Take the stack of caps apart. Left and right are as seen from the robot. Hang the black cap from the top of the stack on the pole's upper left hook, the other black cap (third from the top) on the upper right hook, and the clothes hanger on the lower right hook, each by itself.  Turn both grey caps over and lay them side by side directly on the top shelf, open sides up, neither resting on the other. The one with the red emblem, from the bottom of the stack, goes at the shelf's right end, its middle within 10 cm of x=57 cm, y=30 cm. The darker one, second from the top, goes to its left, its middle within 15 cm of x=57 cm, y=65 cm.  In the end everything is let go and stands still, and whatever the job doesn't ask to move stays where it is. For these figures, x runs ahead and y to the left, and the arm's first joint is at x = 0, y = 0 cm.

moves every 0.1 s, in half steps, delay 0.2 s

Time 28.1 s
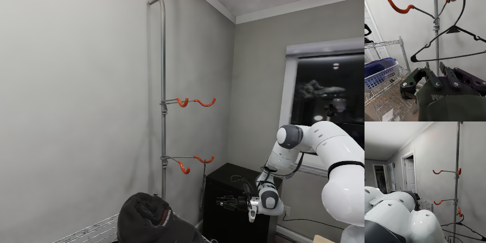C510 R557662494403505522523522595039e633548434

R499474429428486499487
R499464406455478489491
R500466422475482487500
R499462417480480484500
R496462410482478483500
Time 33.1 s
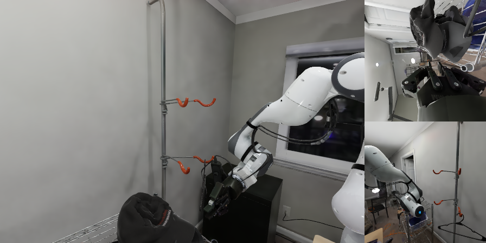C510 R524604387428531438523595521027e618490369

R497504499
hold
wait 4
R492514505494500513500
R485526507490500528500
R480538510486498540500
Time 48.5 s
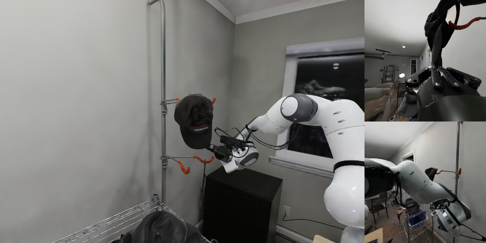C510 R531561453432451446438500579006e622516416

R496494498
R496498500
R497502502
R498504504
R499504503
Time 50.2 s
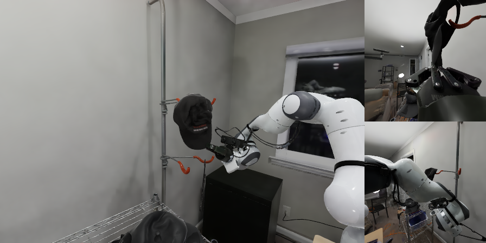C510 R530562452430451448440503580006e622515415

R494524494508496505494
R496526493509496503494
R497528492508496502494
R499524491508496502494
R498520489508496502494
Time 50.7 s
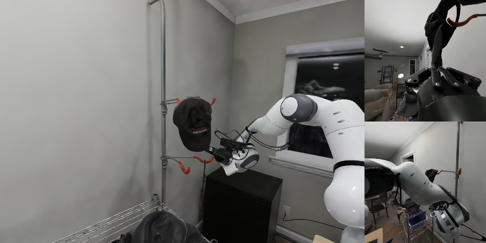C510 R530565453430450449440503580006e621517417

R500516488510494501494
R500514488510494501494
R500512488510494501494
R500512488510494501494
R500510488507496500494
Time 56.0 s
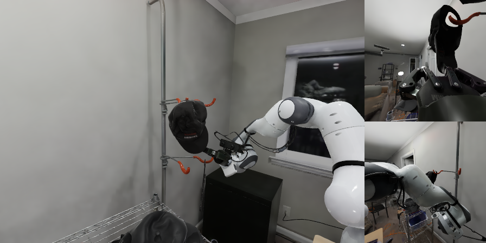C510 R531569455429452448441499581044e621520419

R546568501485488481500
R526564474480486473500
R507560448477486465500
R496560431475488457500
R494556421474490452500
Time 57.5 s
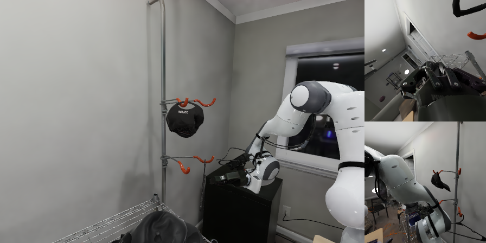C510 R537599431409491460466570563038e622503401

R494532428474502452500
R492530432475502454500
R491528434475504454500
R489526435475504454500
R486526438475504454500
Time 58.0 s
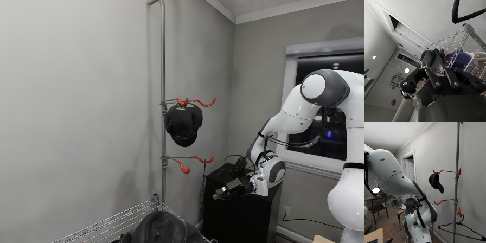C510 R538609418409512462491587549038e621496388

R485524440476504456500
R481520445480506458500
R482510461485504469500
R481506467487504473500
R481506474488504474500
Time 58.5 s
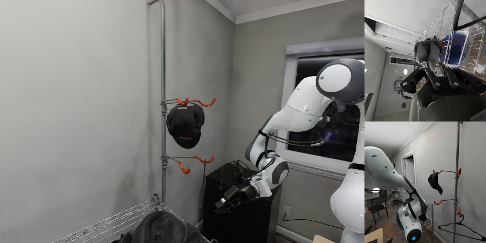C510 R537616407413532463519592535038e620492376

R479506478489504476500
R476502482491502482500
R476498485492502484500
R475498487493502485500
R474500488492502484500
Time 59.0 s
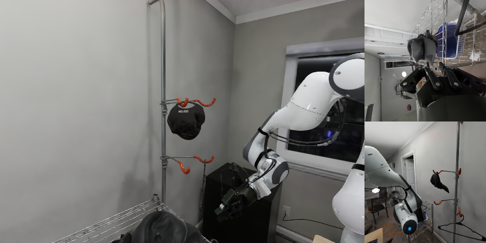C510 R537619403417543464535590527038e621490369

R472500487492502484500
R470498486493500485500
R472494490496498491500
R474490493
R476488496
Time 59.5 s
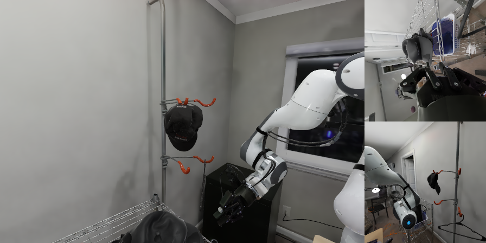C510 R536622401421550464546587520038e620490367

R477488498
R477488498
R477488498
R481490500
R488492503
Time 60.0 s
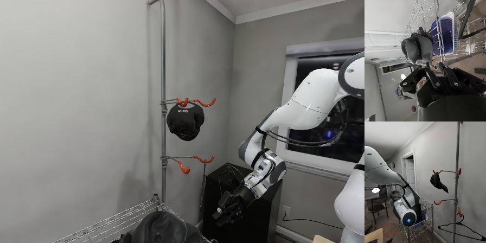C510 R535621400422551464546586521038e620490366

R493498504
hold
hold
hold
hold
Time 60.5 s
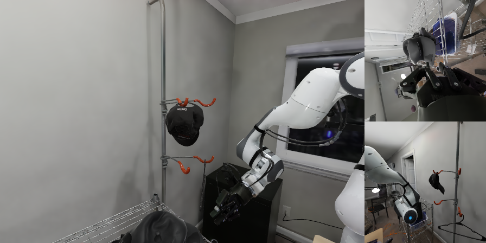C510 R533620401422550463545586522038e620490365

hold
hold
hold
hold
hold
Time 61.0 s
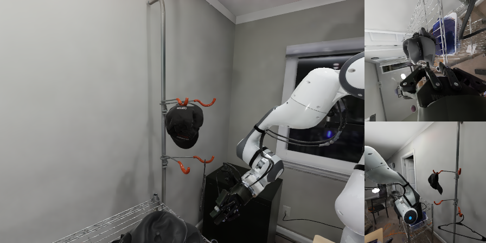C510 R533620401422550463546586522038e620490365

hold
hold
hold
hold
hold
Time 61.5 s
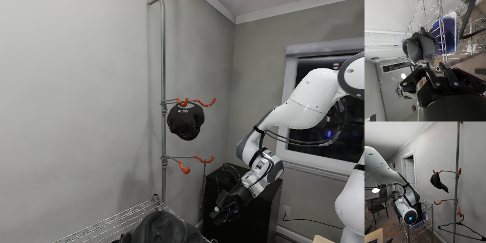C510 R533620400422550463546586521038e620490366

hold
hold
hold
hold
hold
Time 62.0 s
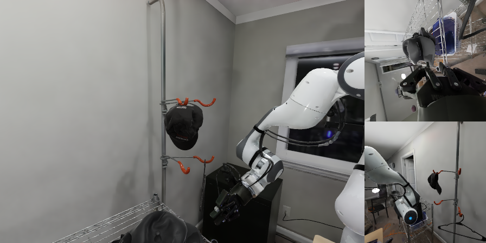C510 R533620401422550463546586521038e620490366

hold
hold
hold
hold
hold
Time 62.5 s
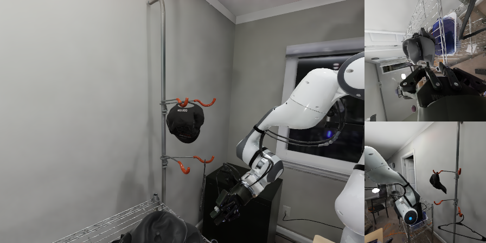C510 R533620401422550463546586521038e620490366

hold
hold
hold
hold
hold
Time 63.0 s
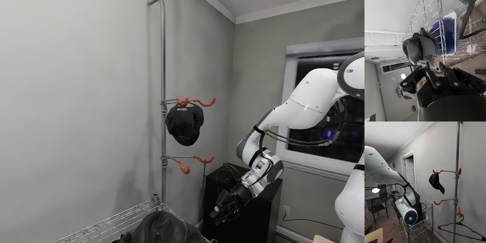C510 R533620401422550463546586521038e620490366

hold
hold
hold
hold
hold
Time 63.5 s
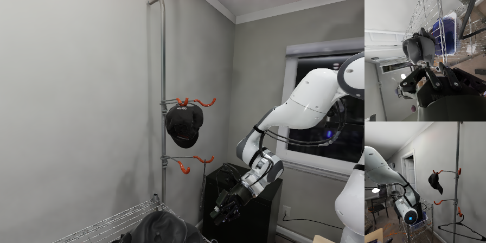C510 R533620401422550463546586521038e620490366

hold
hold
hold
hold
hold
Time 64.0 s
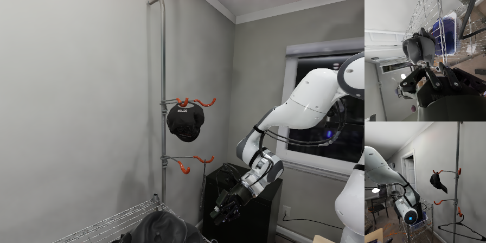C510 R533620401422550463546586521038e620490366

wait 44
R482520505500502500500
R462540511500504500500
R445558514500506500500
R429570519502508499500
R424564511503506498500
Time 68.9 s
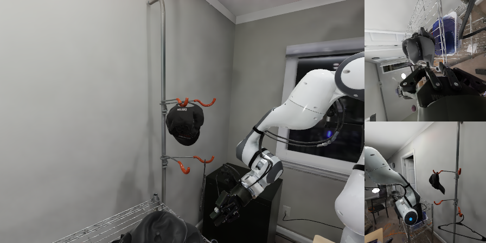C510 R532622401421549463545587520038e618491370

R425550501503506498500
R427532494503504498500
R431520490505504497500
R437514491504504495500
R441512490504504495500
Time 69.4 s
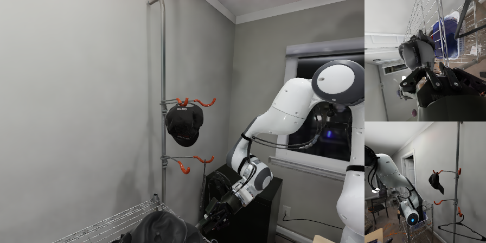C510 R522629400420548464544588519038e611494379

R453512494504504495500
R465512497504504495500
R474512500504506495500
R479512501502506496500
R483498504497506509500
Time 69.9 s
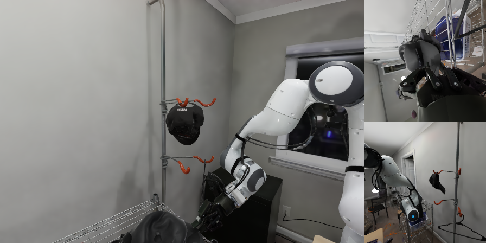C510 R516629398420548463544588520038e609495380

R486486504490506525500
R486476504484504539500
R489476509482506545500
R489484509482506545500
R487490506482506542500
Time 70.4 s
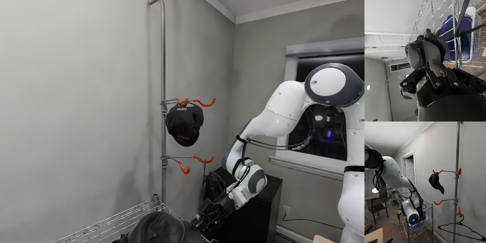C510 R515625398414533460530594514038e608497384

R483496504487506532500
R480502506492504522500
R478504507496504512500
R480502506498502508500
R483500506500502504462
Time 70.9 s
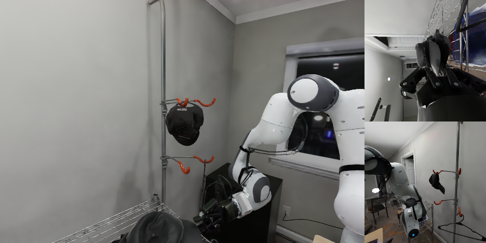C510 R515623397409513460512599505038e608502395

R485500507501502502462
R487502506501504502465
R489502505500504500475
R489504502500502500485
R492504498500502500493
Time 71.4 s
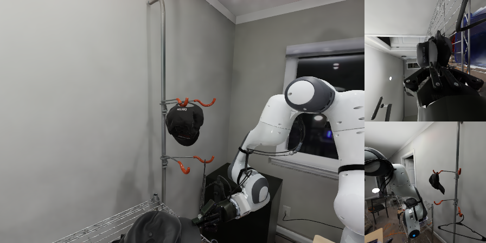C510 R514623398409510460510599504007e607504396

R493504497500500500493
R496504498500500500493
R498502497
R498502497
hold
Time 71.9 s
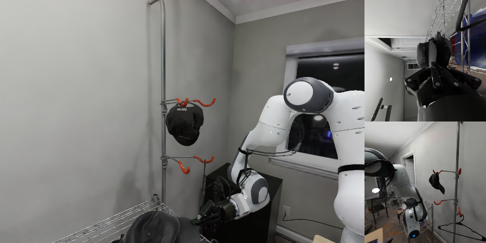C510 R513623399408510461509600504007e606504397

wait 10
R491506527501496497493
R483508554501492497493
R475510580501488497493
R472512601499488498493
R474516614498488497493
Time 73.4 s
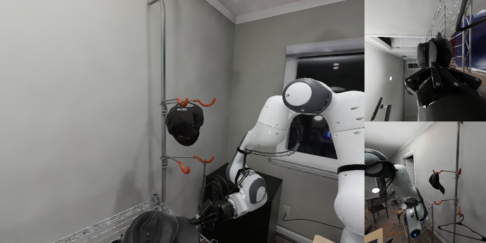C510 R511623400409510459508600505007e606505398

R475518621498490497493
R483520621498490497493
R490520618498492497493
R500518595498494497493
R521516581
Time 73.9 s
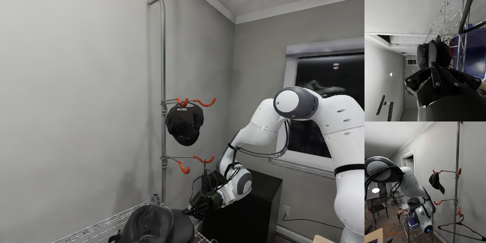C510 R505624416413510451508599506007e603512406

R538514570
R546510563
R552508559
R554504551
R554502544
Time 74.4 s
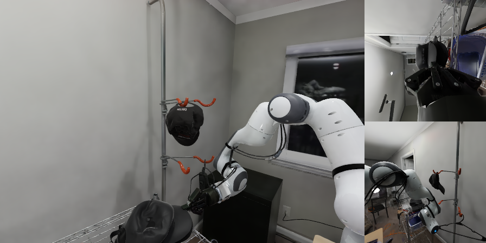C510 R505625424414510450508599506007e603516410

R553502537
R552500533
R550500530
R551498527
R547496525
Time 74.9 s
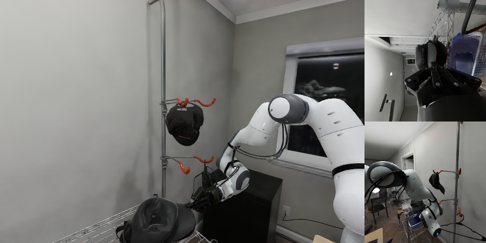C510 R509626427414511451509599507007e604516411

R540496522
R536496519
R535496518
R534496519
R532496517
